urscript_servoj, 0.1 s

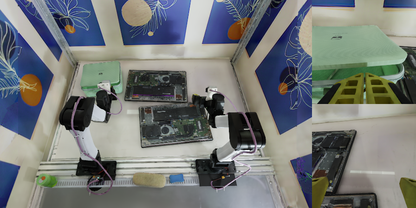R joints 0 89 23 42 -7 5, 391 -288 89, 90 12 -42, 7 -99 -13, 93. L joints -6 111 34 63 -8 -3, 465 278 94, 97 4 -24, 4 -100 2, 0. Camera -164 -9 951, 50 0 -86, -2 -100 -1
servoj([0.0043, 1.5546, 0.4007, 0.7267, -0.1218, 0.0928]) # right
rq_move(0) # right
servoj([-0.1105, 1.9351, 0.5959, 1.1004, -0.1422, -0.0515]) # left
rq_move(255) # left

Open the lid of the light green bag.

servoj([-0.1101, 1.9261, 0.5975, 1.1101, -0.1433, -0.0456]) # left
